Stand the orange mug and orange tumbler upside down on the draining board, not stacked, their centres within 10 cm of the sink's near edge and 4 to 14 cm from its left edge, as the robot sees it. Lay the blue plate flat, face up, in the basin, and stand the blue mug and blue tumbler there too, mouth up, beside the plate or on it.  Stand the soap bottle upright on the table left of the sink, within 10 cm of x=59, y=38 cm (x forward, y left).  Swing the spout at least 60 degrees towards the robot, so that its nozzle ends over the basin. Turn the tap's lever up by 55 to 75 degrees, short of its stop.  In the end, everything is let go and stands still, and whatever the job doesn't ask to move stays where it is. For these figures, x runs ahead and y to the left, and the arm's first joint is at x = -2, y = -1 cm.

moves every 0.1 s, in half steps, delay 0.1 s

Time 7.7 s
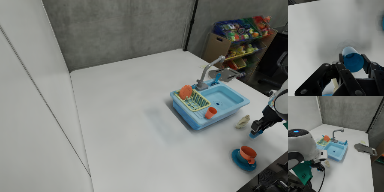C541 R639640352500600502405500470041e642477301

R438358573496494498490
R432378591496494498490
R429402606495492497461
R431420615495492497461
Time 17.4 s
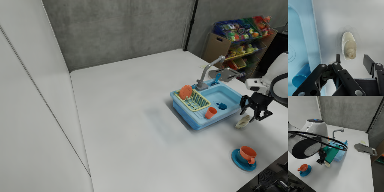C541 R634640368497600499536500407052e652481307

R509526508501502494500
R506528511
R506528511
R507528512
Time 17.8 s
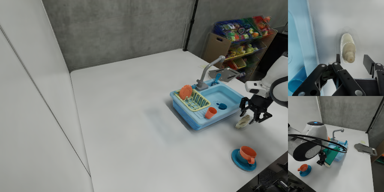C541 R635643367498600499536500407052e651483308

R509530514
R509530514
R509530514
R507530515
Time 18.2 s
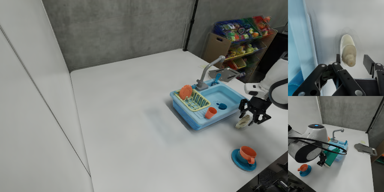C541 R635646367497600499536500407052e651485310

R507530515
R507530515
R509530514
R509530514
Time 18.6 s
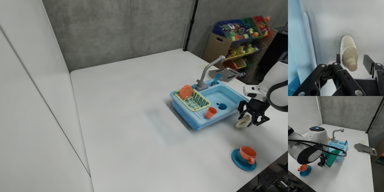C541 R635648367497600499536500407052e651487312

R507526512
R507520512
R506514513501502494500
R507510515501502494500
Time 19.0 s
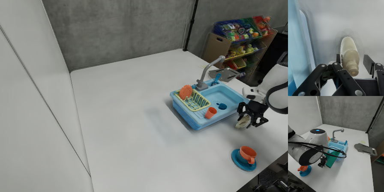C541 R635651367497600499536500407052e650489313

R509508514501502494460
R506508511502502496460
R504506505500500497460
R501504502500500497462
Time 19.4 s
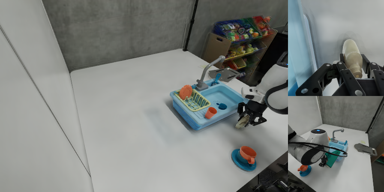C541 R636652369499600500535500406029e649489314

R501502502500500500472
R502502499500500500474
R502502499500500500474
R502502499500500500474
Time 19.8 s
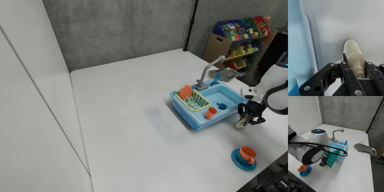C541 R636652369500600500535500406026e648489314

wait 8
R486482486
R470464476
R438432455
R409402435
R376384418500496500490
R356376406500494500490
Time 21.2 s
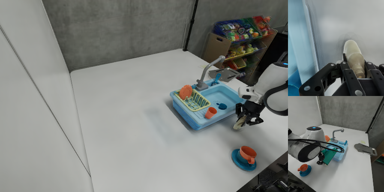C541 R626646365499600501536501407026e644485310

R346382396497490500490
R345394392496490498490
R344410400495490497490
R343424409496490495490
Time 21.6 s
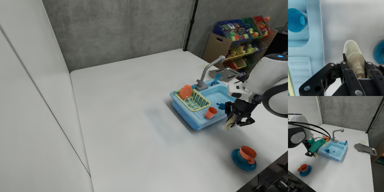C541 R600634353498600502541502409026e635476299

R336442425496492495490
R330456437497492497490
R324470458497494497490
R320482472496494495490
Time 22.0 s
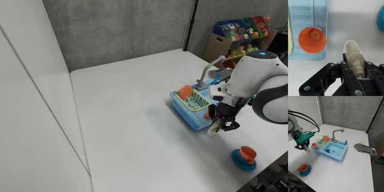C541 R577629343498600502546503411026e627474293

R314498484495496497490
R309512493495496497490
R307524500495496497490
R306530506495496497490
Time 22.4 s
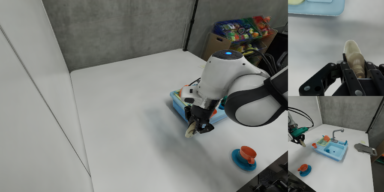C541 R547629340498600502549503413026e614481294

R303534511495496497490
R301534515496496495490
R310538520496496495490
R318540524
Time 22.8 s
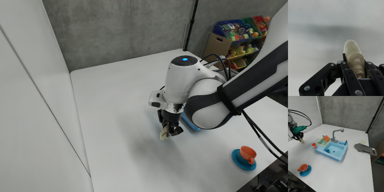C541 R523634341499600502551502414026e602493297

R344554539
R367566552
R403568558
R433566560
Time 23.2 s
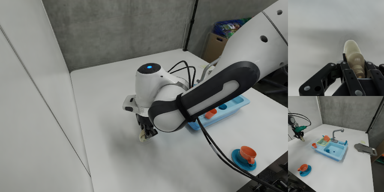C541 R502642344500600502552502415026e591512298

R458544547
R472522533
R480504519
R484494508497494500490
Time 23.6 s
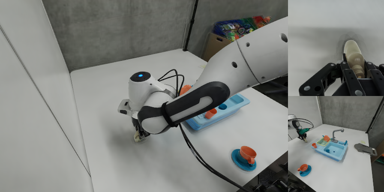C541 R497652350500600502551502414026e587527300

R491498502496494498490
R494494499496496498490
R496494498496496498490
R496494498
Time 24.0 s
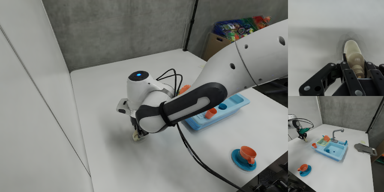C541 R495652351499600502551502414026e587529300

R496494498
R497494497
R497494497
R497494497
R497494497496496498526
R497494497496496498526
R497494497496496498526
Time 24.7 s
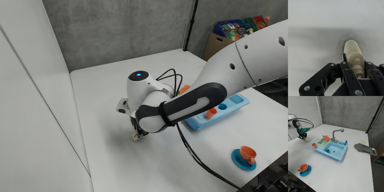C541 R495652351499600502551502414030e587529300

R496492498496496498518
R496484498496498498509
R496482498
R496484495
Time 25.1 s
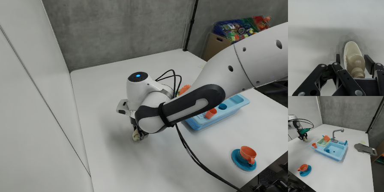C541 R495653352501600502552501415052e587531300

R497490493
R499496493
R502498493
R503500495
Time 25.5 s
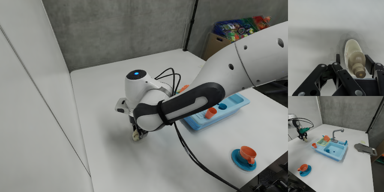C541 R495652351501600501553501415052e586531300

R502500496
R503474497
R503448497
R507406499
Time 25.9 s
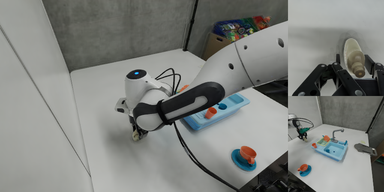C541 R494651351500600500552500415052e587529300

R514370499502498496500
R552362497513496481513
R589368495523496465513
R630402495540494447510
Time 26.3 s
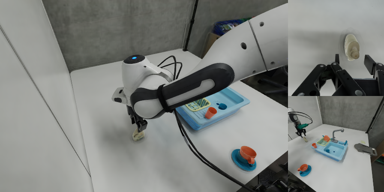C541 R494636352503600502553500415060e588521298

R658434501554494436500
R670460503561492430500
R673474504564492427500
R671478510566490429500
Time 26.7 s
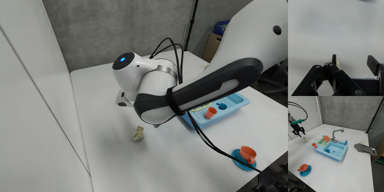C541 R514626351533592522557499418065e586508290

R665478515565490431500
R661478521565488431500
R657476525565488434500
R649484528565486434500
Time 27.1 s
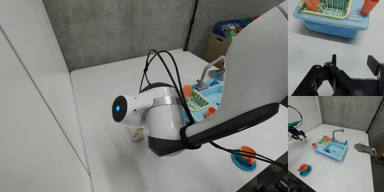C541 R538624351561564547561499421065e581507279

R642492532565484434500
R633500534563484435500
R623502534562482437500
R591502532552482450500
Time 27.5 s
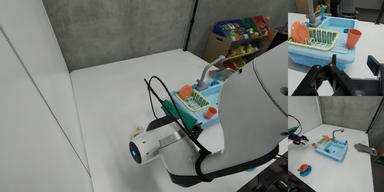C541 R562623353575525561564497423065e576514272

R561500530541482462500
R526494525529484479500
R501488523519488492500
R485484520514490499500
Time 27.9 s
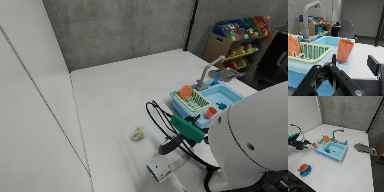C541 R575626355575498566566495425065e572525269

R480484516511490501500
R480488516510490502500
R484490515510490502500
R489494512507492502500
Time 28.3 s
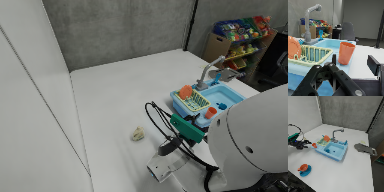C541 R573624356574496567567497426065e572526269

R494498508504494502500
R498502504
hold
R503504500
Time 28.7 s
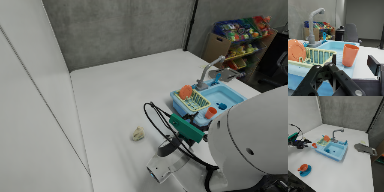C541 R572623357572495569569500428065e572526268

R503504500
R503504500
hold
hold
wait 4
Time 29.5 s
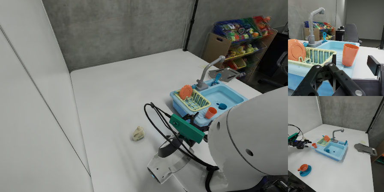C541 R572624357572495569569499428065e572526268

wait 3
R499500493
R500500487
R500500487
R500500490
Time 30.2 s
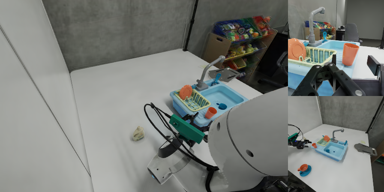C541 R572624357572495570570499428065e571526268

R501500492
R503498495
R503498495
R503498495
R502498496
R502498496
R502498496
R502498496
R502500496
R503500495
R503500495
R505502496
R503502497
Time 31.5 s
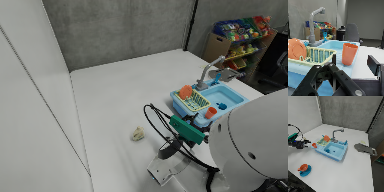C541 R572624356571495570570499429065e571526267

R503502497
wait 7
R500498497
hold
hold
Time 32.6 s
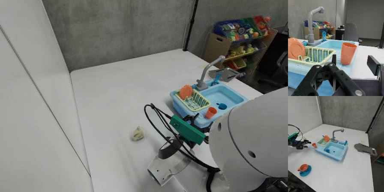C541 R572624355572496569569499428065e571526268

hold
hold
R500500500503502500500
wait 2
R496502501
R497502503
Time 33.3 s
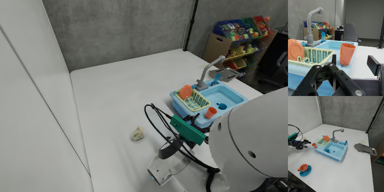C541 R573623355572495569569500427065e571526268

R498504501
R498504501
R498504501
R500504503
R501504502
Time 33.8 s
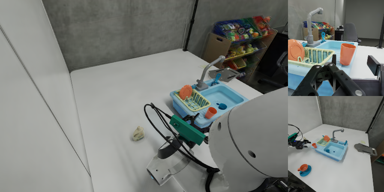C541 R572623355573495569569500427065e571526268

R501504502
hold
hold
hold
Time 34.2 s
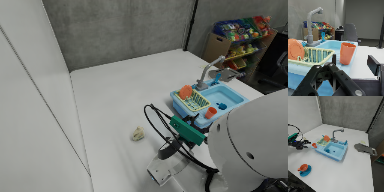C541 R572624355573495569569500427065e571527268

hold
hold
R514504517509498505500
R528510531519498510500
R537514539520498512500
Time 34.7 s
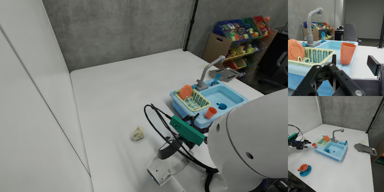C541 R573624356573494568569503427065e571527268

R537516542518496509500
R529516538512496508500
R519514536508494506500
R513512535504492505500
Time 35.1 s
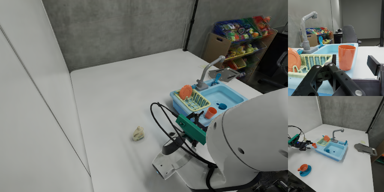C541 R580625360574490566567512427065e572530270

R511510535500492503500
R512508537497490503500
R513508538497490503500
R515508537497490503500
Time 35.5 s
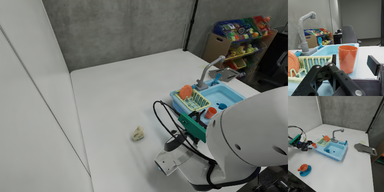C541 R583626363575490566566514426065e572530272

R518508535497490503500
R511508527497490503500
R506506521497490500500
R501504514497490500500
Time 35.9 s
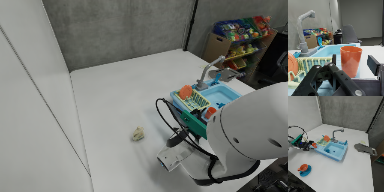C541 R585626366575490565566515426065e572530273

R497504513497490500500
R497504513496490501460
R497504513496490501460
R498502510498492501460
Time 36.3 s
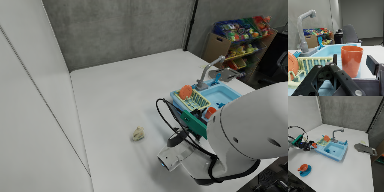C541 R585627367574491567567514428052e572531274

R499498506498494501460
R498496501498496501460
R497496497498498501464
R497496497498500501464
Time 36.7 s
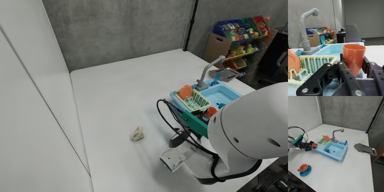C541 R585627368572491569569514429036e572530273

R497496497500500500464
R499496498
hold
hold
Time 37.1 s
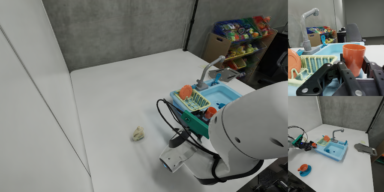C541 R585627368572492569570514429036e572529273

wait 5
R493478495512500511490
R485456491523498522490
R478430489544498541490
R475412485557498554490
R486420486570502564490
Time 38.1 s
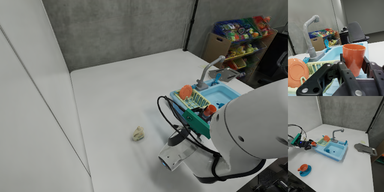C541 R581620368571491570568536436036e572526271

R503436487577508572490
R516456492581512574490
R523470497582514575490
R524480501585516576490
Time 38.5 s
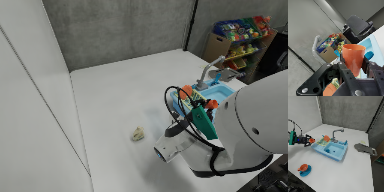C541 R581612368575492566548575454036e573521269

R519484505586516574490
R515490506586516574490
R512494508588516573490
R512500511588516570490
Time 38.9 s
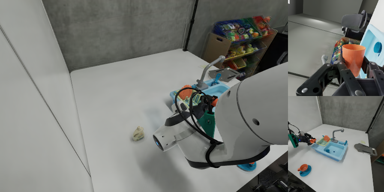C541 R585609370582495557509600497036e573519270

R511506514590516569490
R513514516591516565490
R512520518593518564490
R514526520593520561490
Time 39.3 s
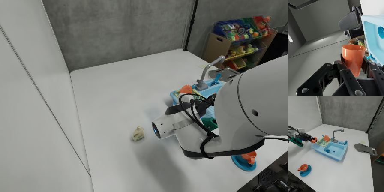C541 R588607371587499550480591537036e574519270

R513530523595520559490
R510542522591518555490
R508554519587514550490
R504572515585512544490
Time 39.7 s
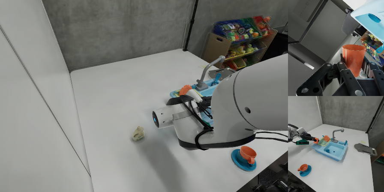C541 R592609374591504541463554575036e573522272

R502588512581508540490
R498586510569506531490
R495580509557504523490
R491562508537502514490
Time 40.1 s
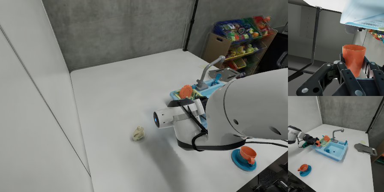C541 R594618375592507539460513591036e572529272

R488548507519500508490
R487540506508500504490
R488534504
R490530503
